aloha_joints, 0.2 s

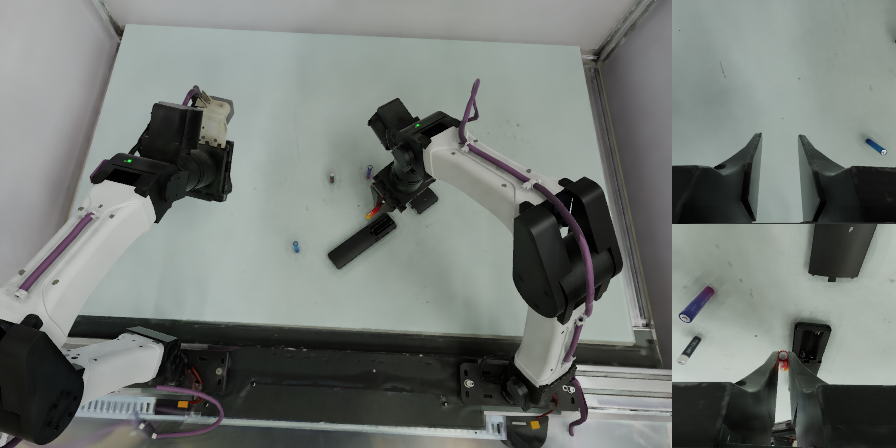R joints 33 116 86 -54 3 81, 322 -61 50, 14 2 -99, -73 -67 -12, 9. L joints -12 77 55 -32 0 0, 313 240 126, 57 -12 -81, -20 -98 0, 33. Camera -27 21 821, 36 1 -93, 5 -100 1
[-0.218, 1.341, 0.955, -0.567, -0.004, -0.005, 0.36, 0.578, 2.022, 1.508, -0.934, 0.045, 1.420, 0.10]

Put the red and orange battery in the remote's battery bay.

[-0.218, 1.341, 0.955, -0.567, -0.004, -0.005, 0.37, 0.578, 2.026, 1.493, -0.997, 0.074, 1.442, 0.00]
